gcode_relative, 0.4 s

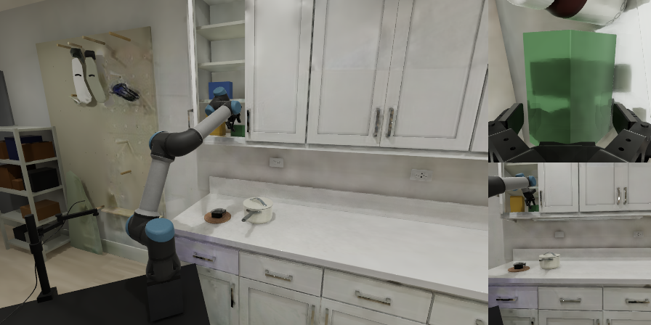R 537 546 615, 51 39 -77, -61 -46 -64, 85. Camera 34 -975 724, 34 91 -22, 94 -34 0

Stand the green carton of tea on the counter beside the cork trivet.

G91 G1 X13.1 Y11.9 Z-12.6 A0.0 B0.0 C0.0 S84.9
